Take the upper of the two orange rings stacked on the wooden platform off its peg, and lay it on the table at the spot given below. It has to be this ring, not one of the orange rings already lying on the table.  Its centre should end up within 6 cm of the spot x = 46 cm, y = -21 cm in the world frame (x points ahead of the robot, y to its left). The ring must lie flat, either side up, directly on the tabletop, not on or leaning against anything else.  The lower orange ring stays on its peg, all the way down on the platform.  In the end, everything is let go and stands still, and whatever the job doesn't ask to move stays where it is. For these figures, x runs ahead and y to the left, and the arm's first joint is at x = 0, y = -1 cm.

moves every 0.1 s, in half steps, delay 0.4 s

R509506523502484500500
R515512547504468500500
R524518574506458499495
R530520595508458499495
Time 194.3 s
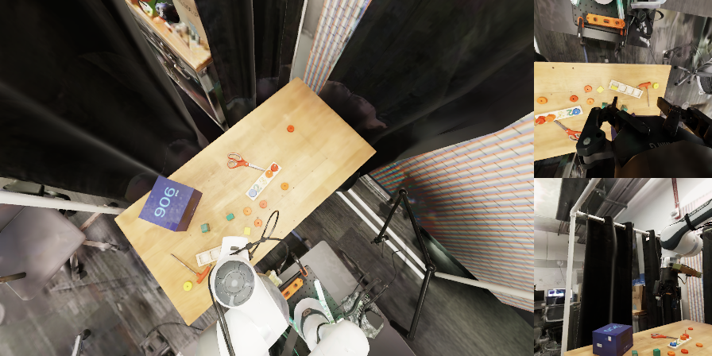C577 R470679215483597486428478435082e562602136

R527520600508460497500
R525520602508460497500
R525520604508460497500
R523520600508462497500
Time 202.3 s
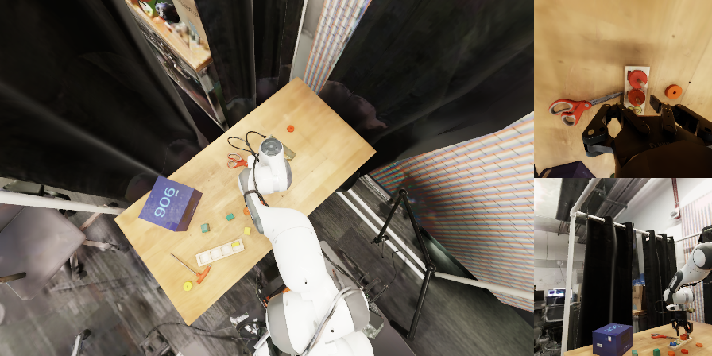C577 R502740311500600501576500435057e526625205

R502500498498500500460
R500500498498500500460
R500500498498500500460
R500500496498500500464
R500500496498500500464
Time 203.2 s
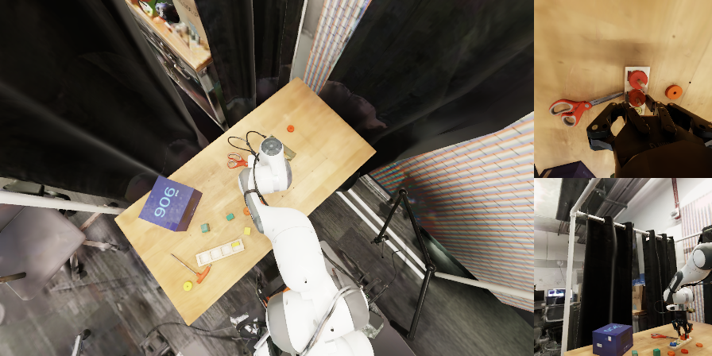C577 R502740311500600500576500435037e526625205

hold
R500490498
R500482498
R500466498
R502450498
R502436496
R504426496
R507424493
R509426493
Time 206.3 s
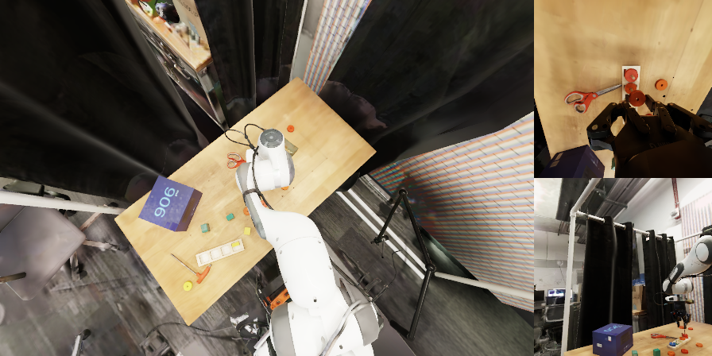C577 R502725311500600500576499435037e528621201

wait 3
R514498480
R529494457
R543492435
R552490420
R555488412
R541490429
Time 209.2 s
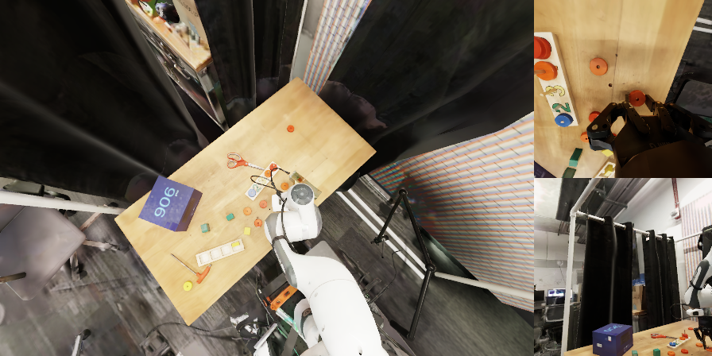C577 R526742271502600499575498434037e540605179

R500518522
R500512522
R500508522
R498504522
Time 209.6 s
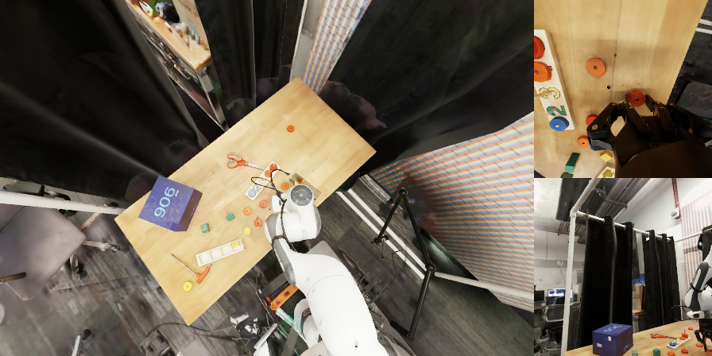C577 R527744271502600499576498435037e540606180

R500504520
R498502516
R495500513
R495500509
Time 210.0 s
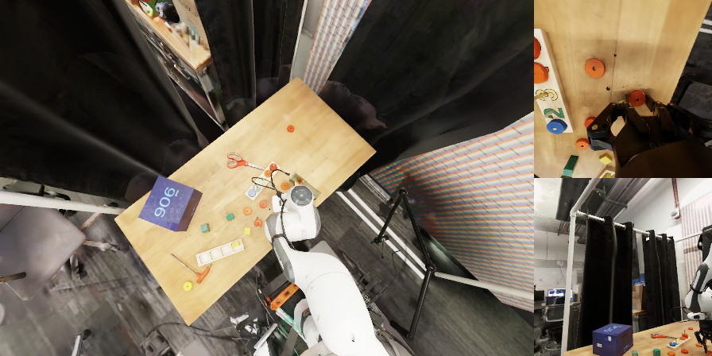C577 R527746272501600499576499435037e539607181

R496500504
hold
hold
R502498496
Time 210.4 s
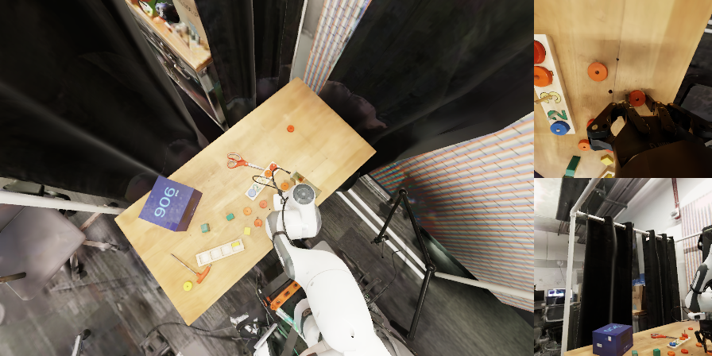C577 R527746274500600500576500435037e539607182

R502498496
R502498496
R502498496
R502498496
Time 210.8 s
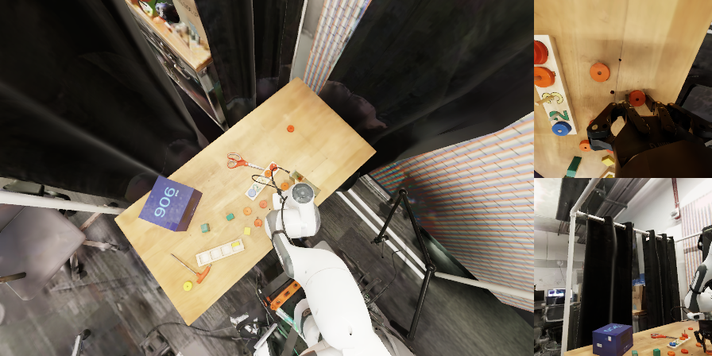C577 R527746274500600500576500435037e539607183

R502498496
R500498496
R500498496
R500498496
R500498496
R500498496
hold
hold
hold
R500498498500500500518
R500498498500500500518
R500498498500500500518
R500498498500500500512
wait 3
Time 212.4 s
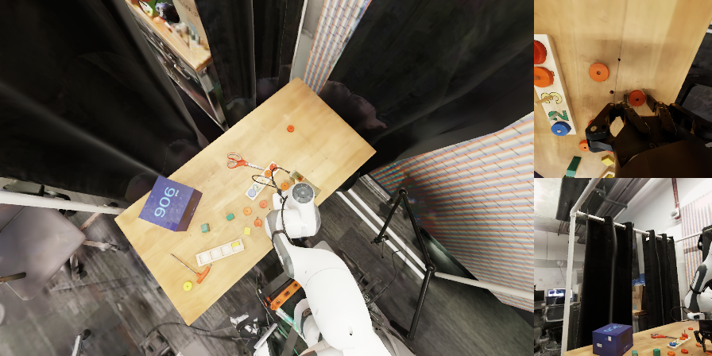C577 R527746274500600500576500435051e539607183

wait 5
R500480500500500500508
R500460500500500500508
R500426502500500500525
R502400504502500500519
R505386506502500498517
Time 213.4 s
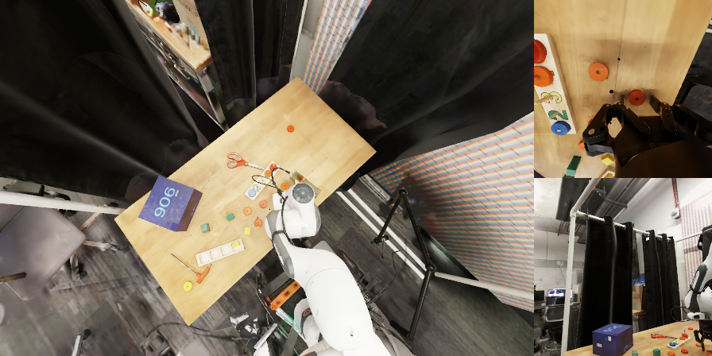C577 R527746274500600499576500435057e539607182

R507384505502502498508
R509418505
R509454505
R511486507
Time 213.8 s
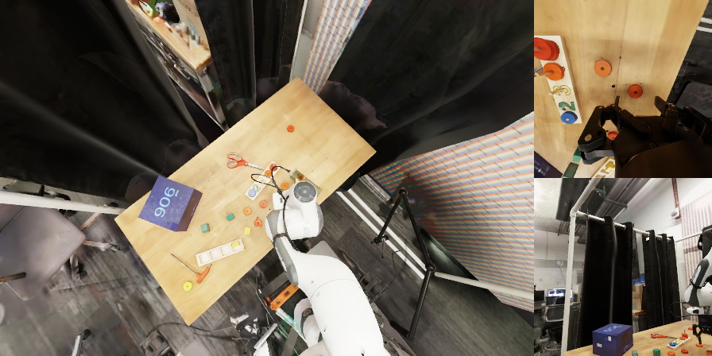C577 R526735273499600499576501436082e542604176

R509502509499502494500
R509508509499502494500
R509506511499502494500
R507506511
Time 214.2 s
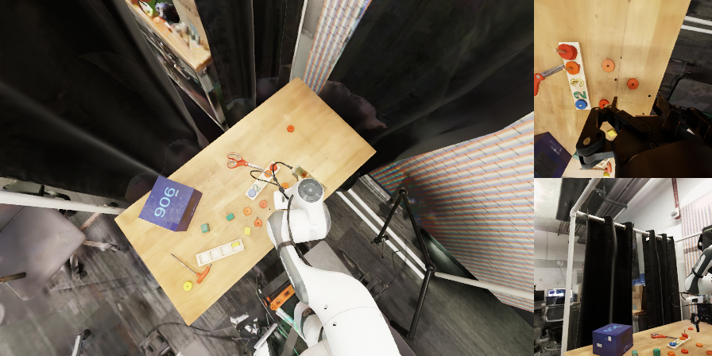C577 R526724272497600500576502435082e545602169

R503506512
R501504510
R497500508
R497500506
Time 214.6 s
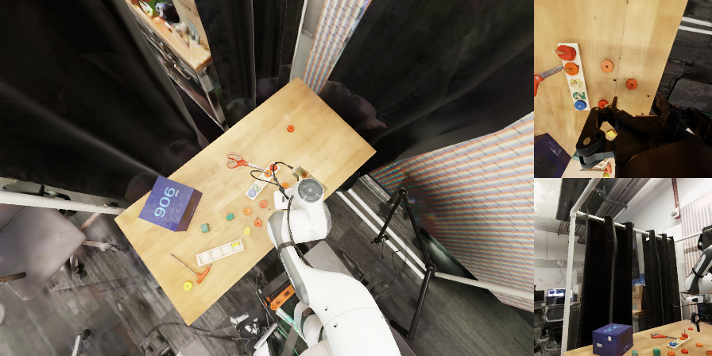C577 R527724272499600500576501435082e545602169

R498498502
hold
hold
hold
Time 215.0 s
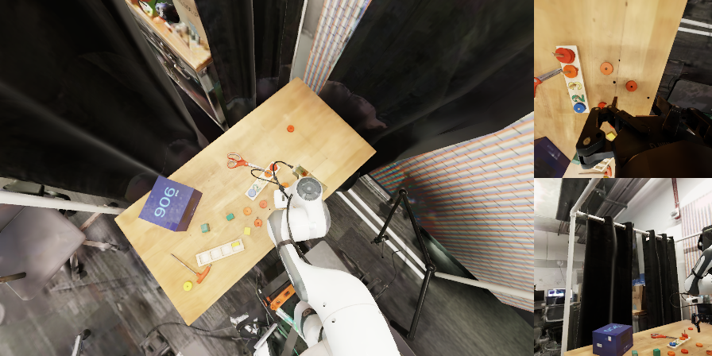C577 R527725274500600500576500435082e545603170

hold
hold
hold
hold
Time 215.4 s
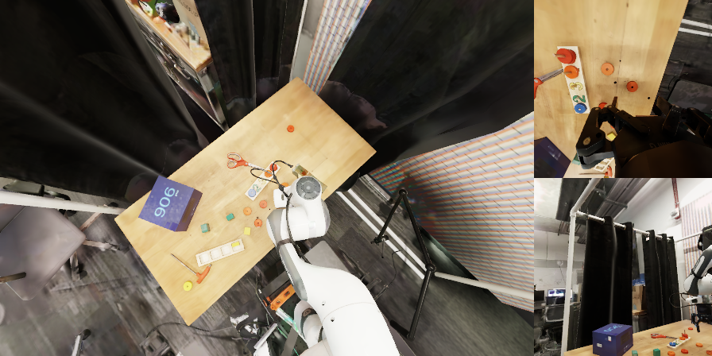C577 R527725274500600500576500434082e545603171

hold
hold
hold
hold
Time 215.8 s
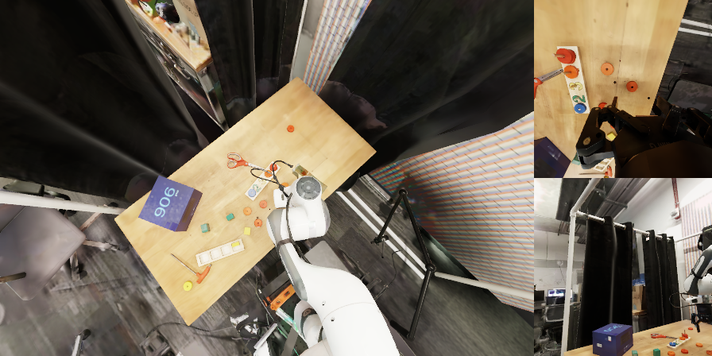C577 R527725274500600500576499434082e545603171

hold
hold
hold
hold
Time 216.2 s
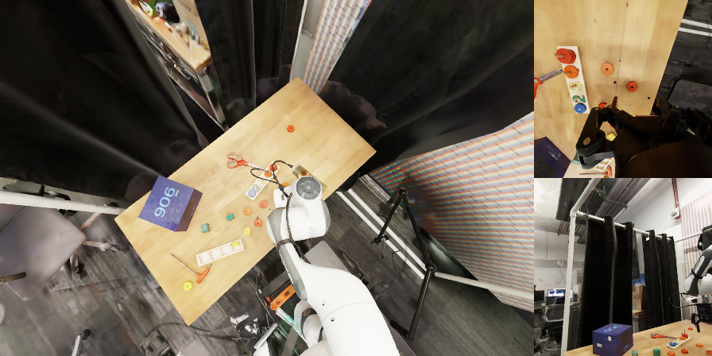C577 R527725274500600500576499434082e545603171

done
